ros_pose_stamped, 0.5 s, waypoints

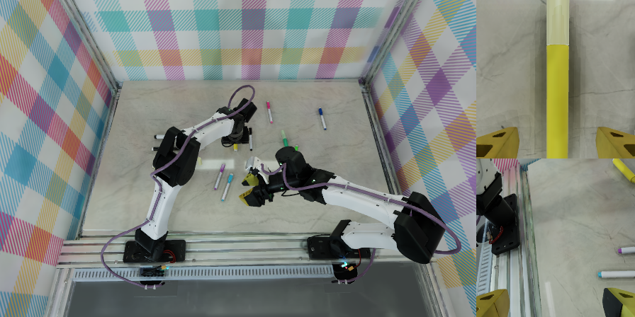R 148 7 169, -1 89 -46, 92 -17 -35, 56. L 423 32 35, 34 -1 -94, 1 -100 1, 46. Camera -188 32 982, 48 -1 -88, -2 -100 0
right_pose: {position: {x: 0.1482, y: 0.0073, z: 0.1689}, orientation: {x: -0.711, y: -0.473, z: -0.285, w: 0.436}}
right_gripper: {position: 0.0562}
left_pose: {position: {x: 0.4228, y: 0.0319, z: 0.0348}, orientation: {x: 0.985, y: 0.005, z: 0.174, w: 0.005}}
left_gripper: {position: 0.0462}

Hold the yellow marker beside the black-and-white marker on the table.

right_pose: {position: {x: 0.1491, y: 0.0066, z: 0.1682}, orientation: {x: -0.712, y: -0.471, z: -0.287, w: 0.434}}
right_gripper: {position: 0.0558}
left_pose: {position: {x: 0.4317, y: 0.0369, z: 0.0071}, orientation: {x: 0.985, y: 0.000, z: 0.174, w: -0.001}}
left_gripper: {position: 0.0475}
